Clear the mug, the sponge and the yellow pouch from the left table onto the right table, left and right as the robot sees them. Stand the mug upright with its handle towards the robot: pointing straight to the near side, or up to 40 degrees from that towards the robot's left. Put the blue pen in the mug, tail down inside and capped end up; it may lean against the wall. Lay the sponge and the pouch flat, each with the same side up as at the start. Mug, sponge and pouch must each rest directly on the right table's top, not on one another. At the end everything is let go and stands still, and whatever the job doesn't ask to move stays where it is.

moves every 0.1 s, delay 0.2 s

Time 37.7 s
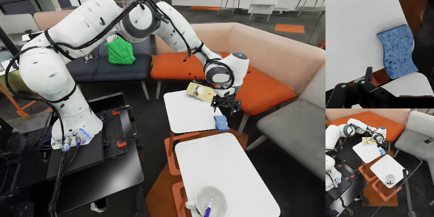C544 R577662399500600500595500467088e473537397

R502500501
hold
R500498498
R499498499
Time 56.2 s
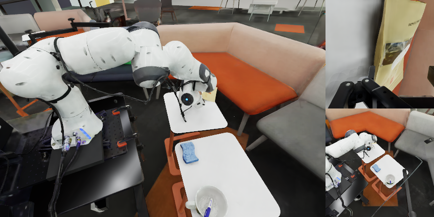C544 R558672468538550578521413545080e482554371

R500506500
R500504500
R500503500
hold
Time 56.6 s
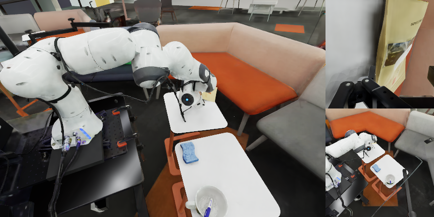C544 R558674468538550578522413545080e482555372

hold
hold
hold
hold
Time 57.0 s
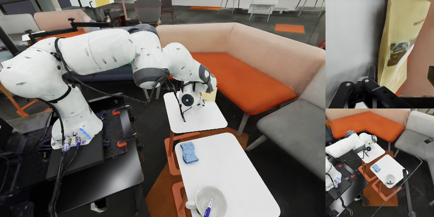C544 R558674468538550578522413545080e482555372

R500499502500499500500
R502500504500498500500
R503500506500496500500
R504501507500496500500
R504502507500496500500
R504502506500496500500
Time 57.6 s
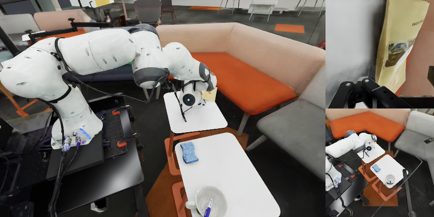C544 R559674469536550579521414545080e482556373

R503502504
R502501502
R501501501
hold
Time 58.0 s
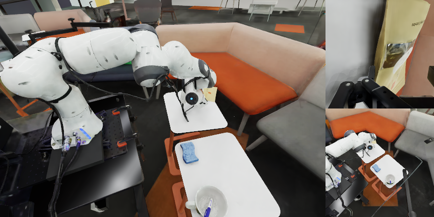C544 R560674471533551579520414547080e481556376

hold
hold
hold
hold
